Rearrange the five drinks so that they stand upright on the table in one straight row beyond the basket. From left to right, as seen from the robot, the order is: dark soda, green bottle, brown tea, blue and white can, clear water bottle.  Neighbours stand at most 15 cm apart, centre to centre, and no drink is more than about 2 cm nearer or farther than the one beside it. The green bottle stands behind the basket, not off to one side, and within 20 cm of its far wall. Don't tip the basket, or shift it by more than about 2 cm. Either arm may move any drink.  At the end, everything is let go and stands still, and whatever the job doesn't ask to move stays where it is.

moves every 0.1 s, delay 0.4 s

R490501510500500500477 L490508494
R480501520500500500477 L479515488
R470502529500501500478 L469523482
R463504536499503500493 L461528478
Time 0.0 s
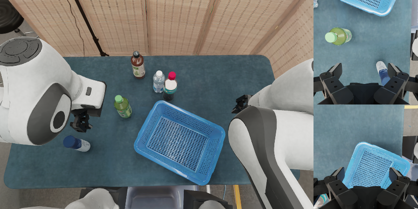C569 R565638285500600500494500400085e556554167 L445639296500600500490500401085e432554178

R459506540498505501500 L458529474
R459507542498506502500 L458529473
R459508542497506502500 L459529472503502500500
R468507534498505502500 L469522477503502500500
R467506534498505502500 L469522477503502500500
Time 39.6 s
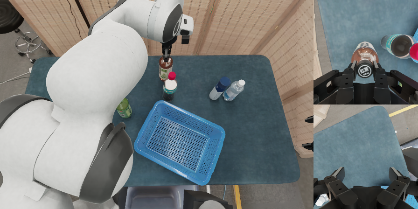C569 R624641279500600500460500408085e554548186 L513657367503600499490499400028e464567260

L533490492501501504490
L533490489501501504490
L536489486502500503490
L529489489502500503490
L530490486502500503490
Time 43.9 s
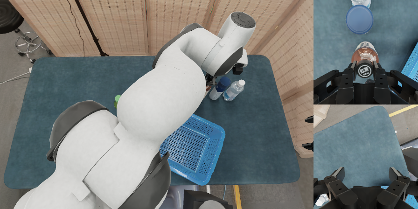C569 R624641279500600500460500408085e554548186 L557669344500600501490500401028e480575257

hold
hold
hold
hold
hold
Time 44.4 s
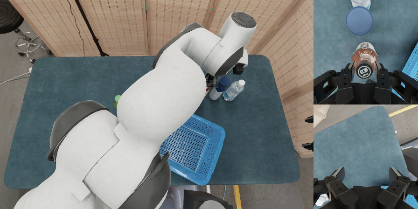C569 R624641279500600500460500408085e554548186 L557669344500600501489501401036e480575257

hold
hold
L501492500500499500526
L501484500500499500526
L498477499500500500525
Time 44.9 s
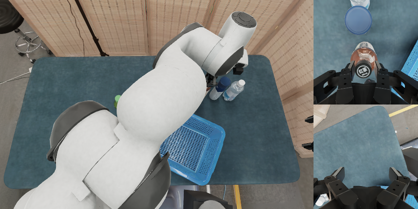C569 R624641279500600500460500408085e554548186 L557668343500600500489500401036e480575257

L495472499500500500512
L484467496
L473464494
L460466492
L451470489
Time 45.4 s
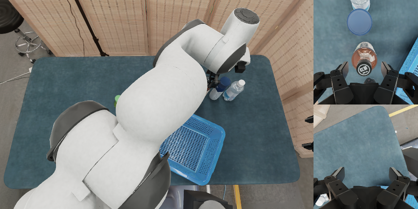C569 R624641279500600500460500408085e554548186 L558665344499600500490500401062e479574256

L444474486
L451482486
L449485485500503500500
L448487484501504500500
L445487484501504500500
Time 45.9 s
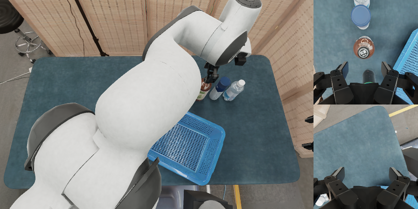C569 R624641279500600500460500408085e554548186 L551654343500600500492500400062e475569253

L452490486502504500500
L450490486502504500500
L449491486503504500500
L445492485503504500500
L452494487503504500500
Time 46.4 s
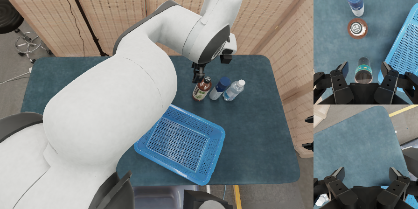C569 R624641279500600500460500408085e554548186 L536648340500600498493498400062e466560247

L450497485502504499500
L448501484502504499500
L444505484502504500500
L454505486503504500500
L454506485503504500500
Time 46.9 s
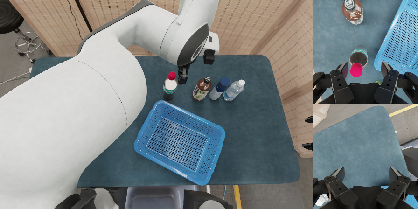C569 R624641279500600500460500408085e554548186 L522644336499600498493498400062e457554240

L453508484503504500500
L448510483503504500500
L454509484502504499500
L452509483502504499500
L451509483503504499500
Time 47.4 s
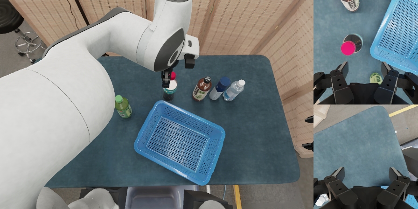C569 R624641279500600500460500408085e554548186 L507645333499600498494498400062e449550234

L448511482503505499500
L456509483503505499500
L454510482503504499500
L453510482503504499500
L451512482503504499500
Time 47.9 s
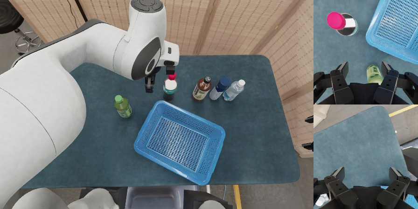C569 R624641279500600500460500408085e554548186 L492649330499600497494497400062e442548229

L457510483503505499500
L461509483503505499500
L466508484503505499500
L470507486503504499500
L473506487503504499500
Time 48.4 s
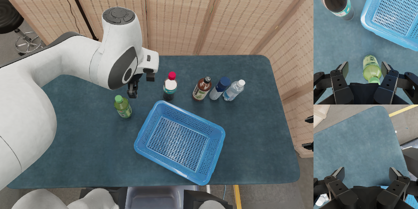C569 R624641279500600500460500408085e554548186 L477652326499600498494498400062e435547224

L476505488503504500500
L479505489503505500500
L482504490503505499500
L484504490503505499500
L483504490503504499500
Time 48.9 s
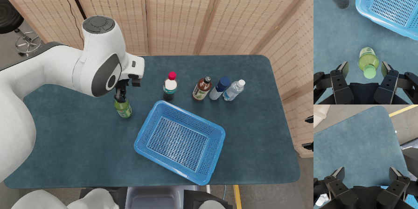C569 R624641279500600500460500408085e554548186 L467655323500600498494498400062e431546220

L483504490503504499500
L485503491503504499500e493500485
L488502492502505499500e494500486
L491501492502505500500
L495501492502504499500
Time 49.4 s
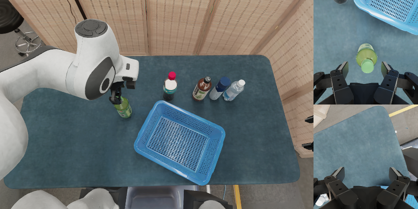C569 R624641279500600500460500408085e554548186 L463656322499600498494498400062e430546218

L497501491502504499500
L497501491502504499500
L497501492502503499500
L497500494502502499500
L497500497
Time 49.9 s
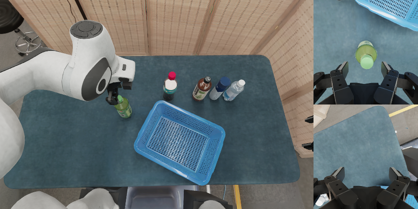C569 R624641279500600500460500408085e554548186 L461656322499600498493498400062e429546217

hold
hold
L500500503
L500501503
L500501503
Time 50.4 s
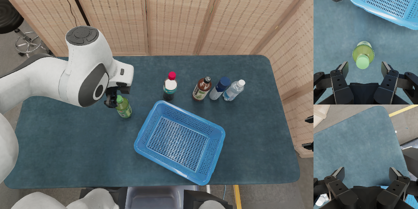C569 R624641279500600500460500408085e554548186 L460656319501600500490500400062e428546214

L501501502
L501501502
L501501502
L501501502
L501501502
L501509503
L501515503
L501520503
L501518502
L500518501
L500515501
L501514500
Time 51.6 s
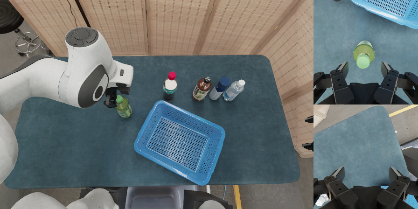C569 R624641279500600500460500408085e554548186 L460657319500600501490501401062e428546214

L500514500
L500514500
L500515500
L500512500
L500510499
